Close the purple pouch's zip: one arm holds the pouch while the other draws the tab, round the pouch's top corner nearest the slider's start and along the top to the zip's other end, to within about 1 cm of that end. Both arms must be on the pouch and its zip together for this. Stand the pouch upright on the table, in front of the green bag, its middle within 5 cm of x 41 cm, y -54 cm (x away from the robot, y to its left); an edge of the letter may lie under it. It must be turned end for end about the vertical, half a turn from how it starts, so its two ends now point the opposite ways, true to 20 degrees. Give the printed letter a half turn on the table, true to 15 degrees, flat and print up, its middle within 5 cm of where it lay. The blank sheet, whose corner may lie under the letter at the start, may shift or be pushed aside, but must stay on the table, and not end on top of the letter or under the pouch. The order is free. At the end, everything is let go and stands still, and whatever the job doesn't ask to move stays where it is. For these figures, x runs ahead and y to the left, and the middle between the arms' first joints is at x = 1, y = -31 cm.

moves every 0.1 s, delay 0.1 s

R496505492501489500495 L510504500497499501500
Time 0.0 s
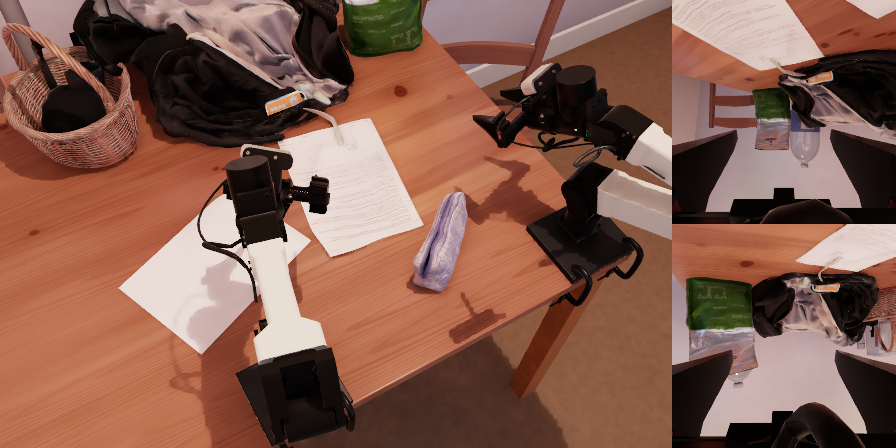C556 R568742482429543556436493424088 L482738440523549584403505524089

R493510485503478499495 L519509500494497502500
R493517480504468499489 L535513499492498503500
R495522480505465498492 L546515499491500503500
R498526481505465498488 L553516499490502503500
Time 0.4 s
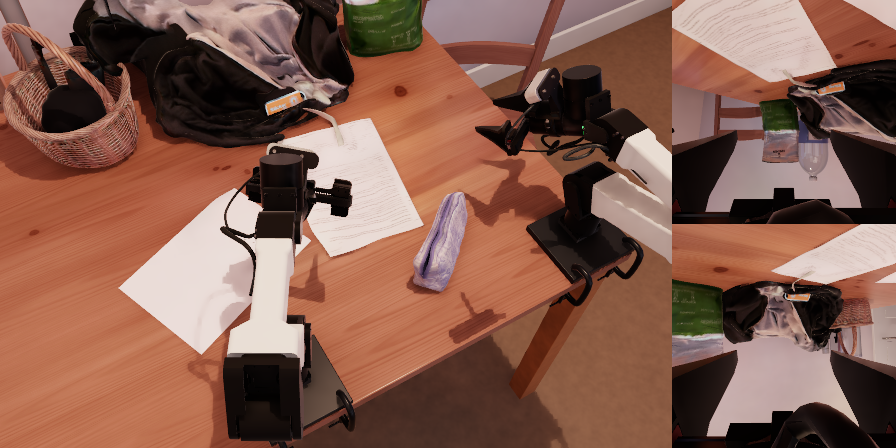C556 R567748479418544538456495410078 L494742439523557579403504525089

R500526483506466499491 L554516499490502503500
R501526483506467499488 L555516498490502504500
R501525482506467499492 L555516498490502504500
R500523483505467499488 L554516498490502504500
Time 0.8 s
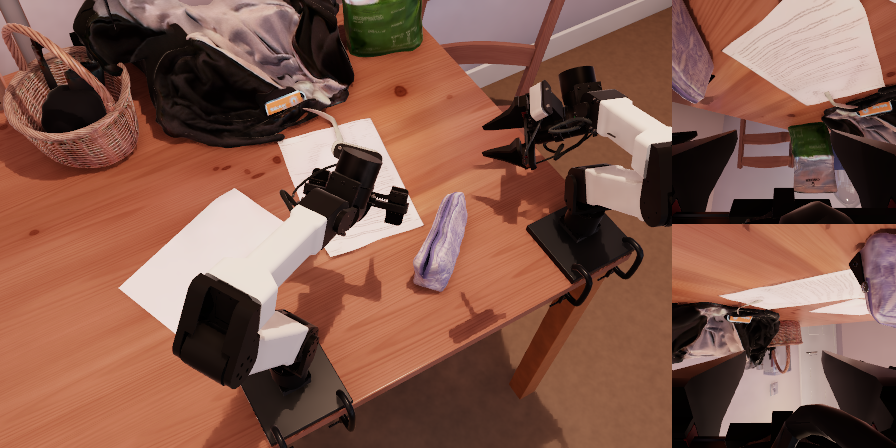C556 R568759474412547503494497400063 L517749438526569568405503533089

R500522483504467500491 L555517497490503504500
R500516488502475501492 L555516497490503504500
R500512491501482500495 L555516498490503504500
R500505494500490500500 L545510500493502503500
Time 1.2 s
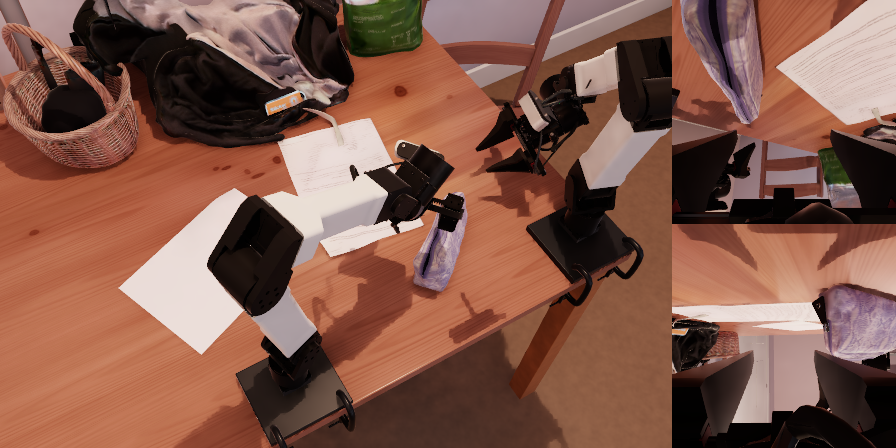C556 R567768470417549474530499404051 L540756437526579556408503539089

R500500494498495500500 L535506500495502502500
R500498495497499501500 L517502501
R500498495497500500500 L505502500
R500498496497500500500
